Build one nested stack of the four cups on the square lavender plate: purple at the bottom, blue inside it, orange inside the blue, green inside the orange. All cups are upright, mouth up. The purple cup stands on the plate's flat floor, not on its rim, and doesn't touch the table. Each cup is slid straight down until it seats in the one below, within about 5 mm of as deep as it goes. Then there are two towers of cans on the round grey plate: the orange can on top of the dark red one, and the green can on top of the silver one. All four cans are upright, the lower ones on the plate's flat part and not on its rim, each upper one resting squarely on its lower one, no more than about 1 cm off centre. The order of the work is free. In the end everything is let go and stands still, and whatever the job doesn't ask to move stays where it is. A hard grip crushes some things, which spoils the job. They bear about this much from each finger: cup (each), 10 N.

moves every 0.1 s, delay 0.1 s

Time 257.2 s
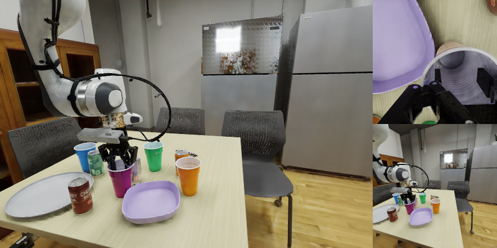C515 R439583398500600500403500523051e431430322

R500500500500500500500
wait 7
R500491500
R500482500
R500469500
R500457498
R499456496
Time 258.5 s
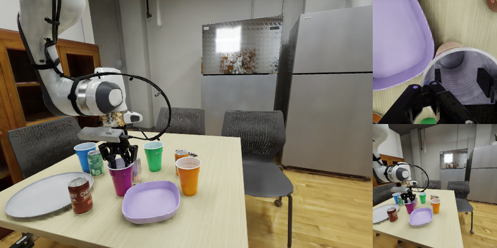C515 R439581399500600501403500523051e430430321

R498459494
R497470492
R496480490
R495487489
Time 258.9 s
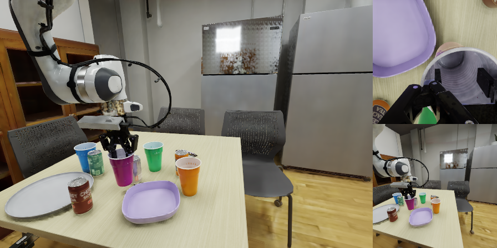C515 R440573400501600502403500523051e429426317

R495489489
R495490490
R497491493
R499494496
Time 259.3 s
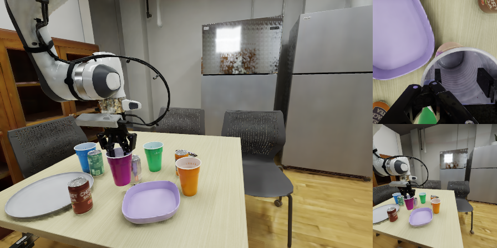C515 R439571398500600500403500523051e429425315

R501497498
hold
R501502501
R500503502
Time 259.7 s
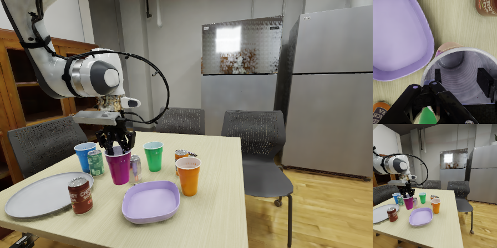C515 R439569397500600500403500524051e429424313

R500502502
R499502503
R500502503
R500502503
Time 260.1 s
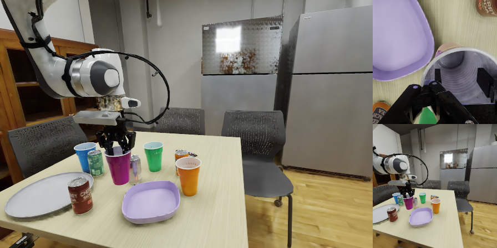C515 R438569397500600500403500523051e429424313

R500502502
R500502502
R500502502
R500502502
R500502503
R500502503
R500501503
R500500502
R500500502
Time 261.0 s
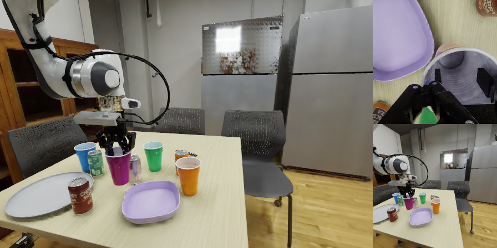C515 R438570397500600500403500523051e429424313

hold
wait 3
R500492500
R500484500
R500461499
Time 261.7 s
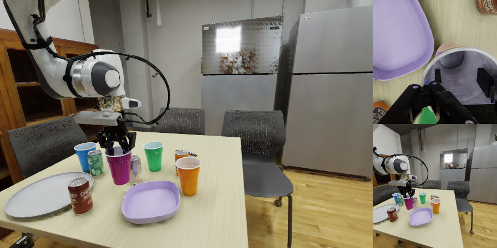C515 R439569398500600500403499523051e429424313

R500440497
R502426493
R504420490
R521432478
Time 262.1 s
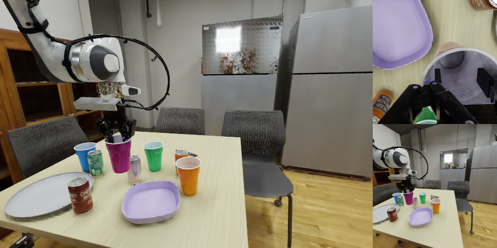C515 R439557400499600501403499523051e427420307

R537447468
R554470458
R565489451
R560516452498501500500
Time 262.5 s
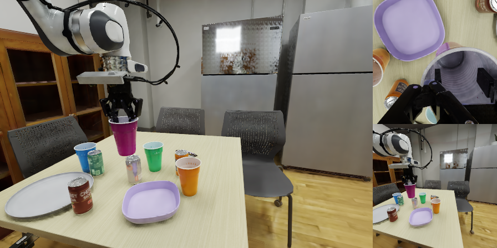C515 R449542395500600501403499523051e426416295

R551536456
R534555468
R522567479
R512567488
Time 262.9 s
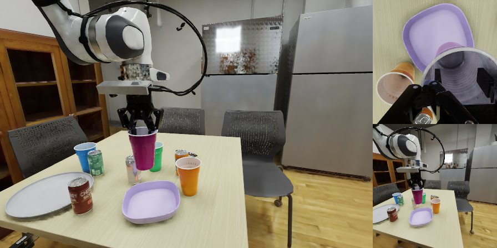C515 R465551383499600499403500524051e430416295

R507562494
R505545498
R505531499
R505515500
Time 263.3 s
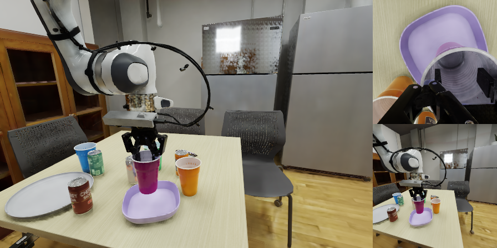C515 R466569381499600498403499524051e435421305

R506504501
R506504502
R506508502
R506517503
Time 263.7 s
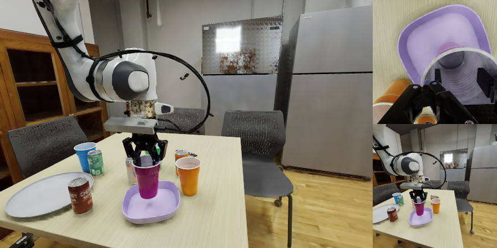C515 R466572381499600499403499524051e436422308

R506524503
R506526503
R506525503
R506519503
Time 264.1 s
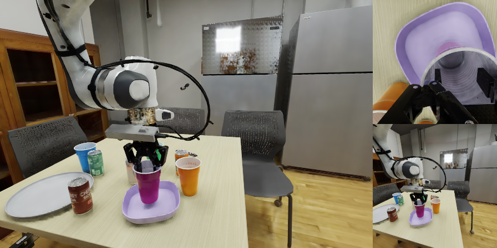C515 R466577381499600499403499524051e437425312

R506513502
R506507502
R505503502
R505501501502501499488
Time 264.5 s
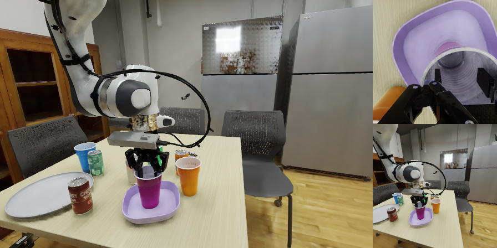C515 R467581382499600499403499524051e439427315

R504502500502501499488
R504502500501500499490
R504501499
R503500498
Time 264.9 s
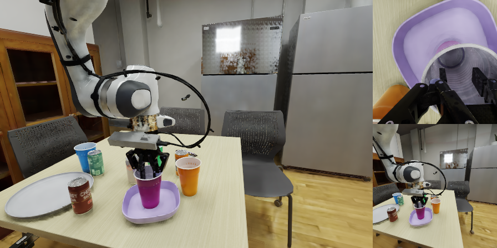C515 R467582382499600499403500524039e439428316

R500500500
R500500500
hold
hold
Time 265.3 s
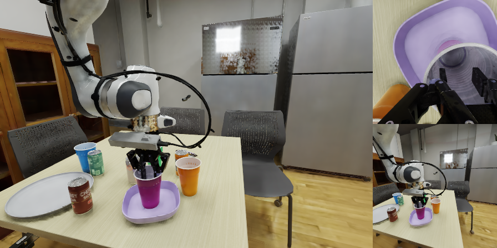C515 R468582383500600500403500524039e439427315

R499491499
R499483499
R499461499
R499440499
R493430500
R487428500
R466441512
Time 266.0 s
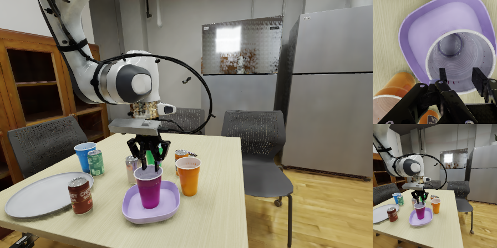C515 R468570385500600501403500524039e436423309

R447456523
R430473534497501500513
R423486541497501500513
R423493544496502500511
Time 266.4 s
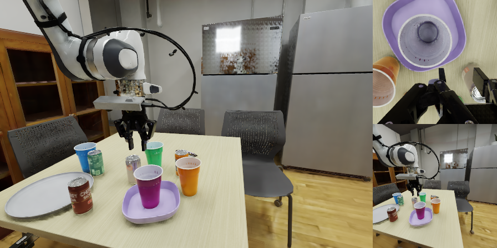C515 R454557393499600503403499523046e430419303

R426498546496502499500
R429501548496502499500
R430503550496502499500
R430504551496502499500
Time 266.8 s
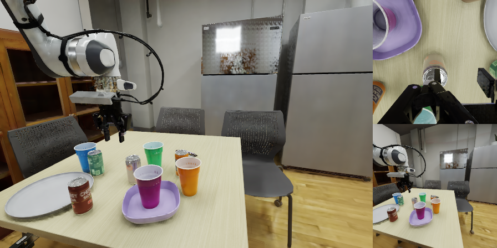C515 R431555407498600503403498522052e425422310

R430505552496502498500
R430507552496502498500
R430510552497502498500
R432515551497502498500
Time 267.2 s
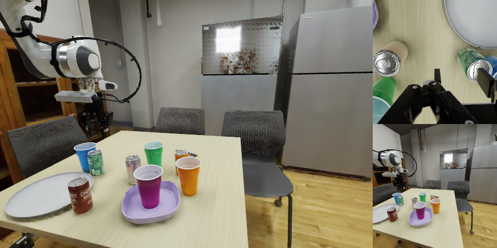C515 R409556422498600502403497522052e421428320

R435520550497502497500
R447526542497502497500
R458531535497502497500
R475529523497502497500
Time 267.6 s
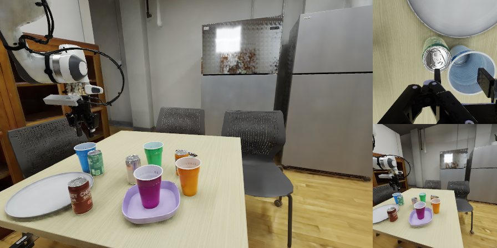C515 R390561436497600502402497522052e415438331

R488524515497503497500
R497513508497503497500
R500504504497502497500
R501498501498502497500
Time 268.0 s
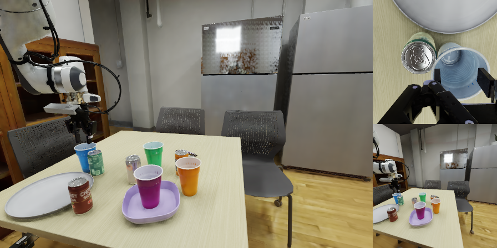C515 R385569440497600502403497522052e412446338

R501496499498502497500
R501496498498502497500
R501497497497502497500
R500498497498501497500
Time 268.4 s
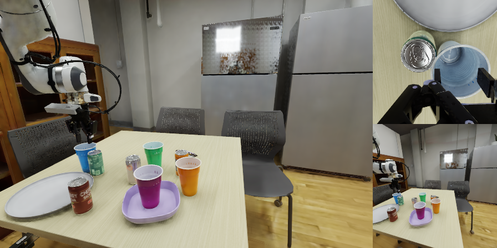C515 R386569441498600501403498523052e412447338

R499499498
R498500499
hold
hold
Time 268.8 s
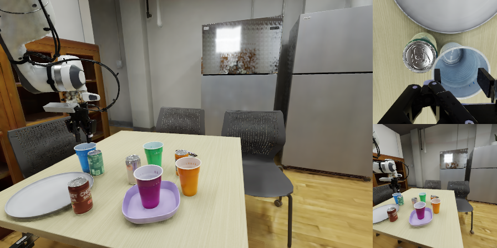C515 R385568440500600500403500524052e412447338

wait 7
R498501502
R497504505
R495506507
R494509509
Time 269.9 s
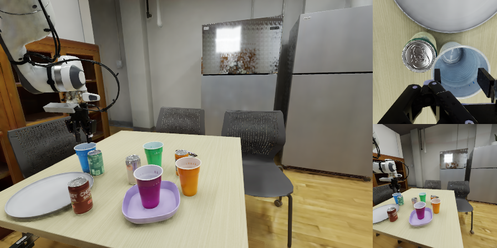C515 R385569441500600500403500524052e411448339

R494515509
R495521508
R497524506
R498524504
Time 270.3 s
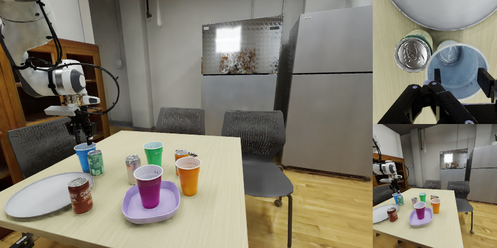C515 R384573443500600499403500523052e411451341

R499519504
R498516505
R498514506
R498514506
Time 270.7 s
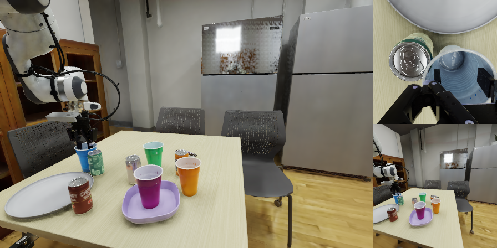C515 R384579442501600497403501523052e410455343

R498515505
R498516505
R499515504
R500515503
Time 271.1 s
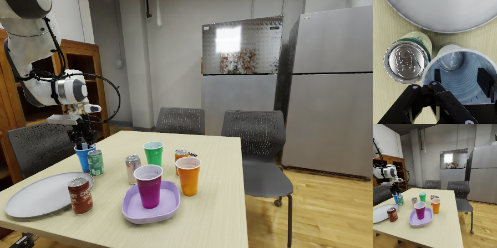C515 R383581443500600498403501523052e410457344

R500513502
R500512501
R500511501
R500510500
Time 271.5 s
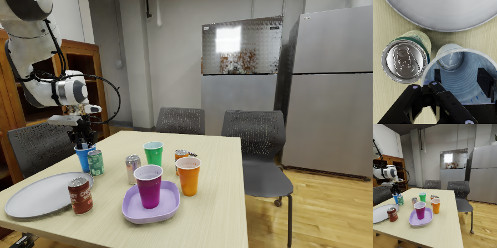C515 R383582444500600498403501523052e410458344

R500510500
R500509500
R500508500
R500507500
R500507500
R500506500
R500500500500500500500
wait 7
R500490500
R500480500
R500467499
R500454498
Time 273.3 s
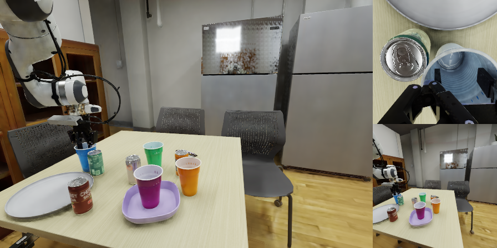C515 R383581445500600499403500523052e410457344

R500452496
R500455494
R499467492
R499479491
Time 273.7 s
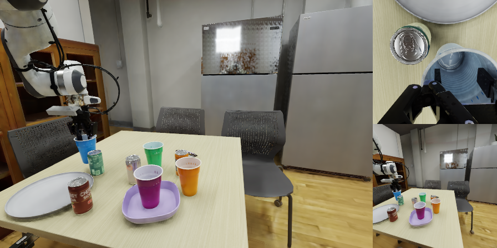C515 R384571446501600500403501523052e410454342

R498487490
R498491490
R498491490
R498491491
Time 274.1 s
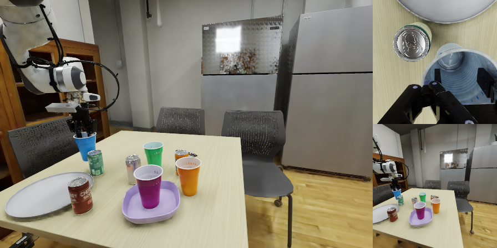C515 R384569446501600500403501523052e410452341

R498492492
R498494494
R499497496
hold
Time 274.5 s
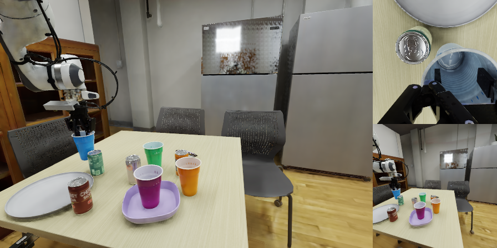C515 R383567444501600499403501523052e410450340

hold
R501502501
R501502502
R500501503
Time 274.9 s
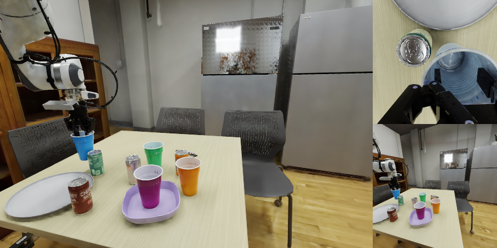C515 R383567443501600498403501524052e410450339

R499501503
R499501503
R499501503
R499501503
R499501503
R500501503
R500501503
R500501503
R499501503
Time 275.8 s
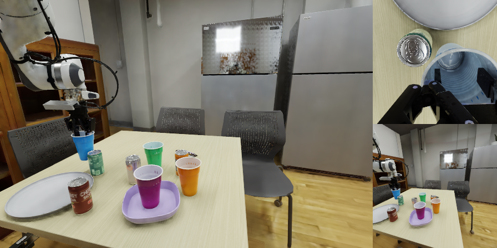C515 R383567443500600498403501523052e410450340

R499501503
R499501503
R499501502
R499502502
R499502502
R499502501
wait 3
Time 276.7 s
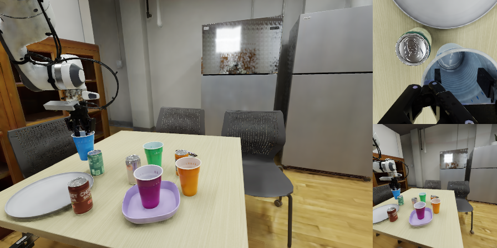C515 R383567444500600499403501523052e410450340

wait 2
R500491500
R500483500
R501461499
R501441496
R505430490
